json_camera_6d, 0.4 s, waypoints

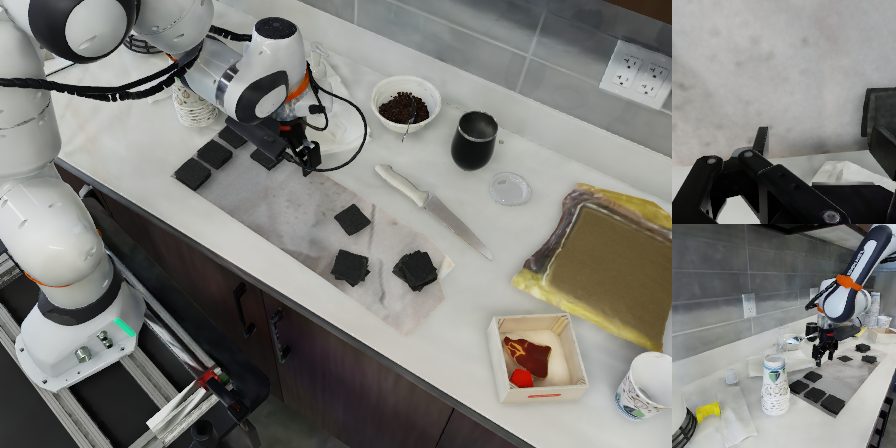R -88 -125 1301, 2 57 82, -72 -56 40, 77. Camera 1043, 0 -57 -82
{"arm": {"position": [-0.088, -0.125, 1.301], "rotation": [-0.689, 0.607, -0.396, -0.724, -0.558, 0.405], "gripper": 0.077}}

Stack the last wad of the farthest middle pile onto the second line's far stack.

{"arm": {"position": [0.013, -0.033, 1.253], "rotation": [-0.795, 0.501, -0.343, -0.607, -0.653, 0.453], "gripper": 0.077}}
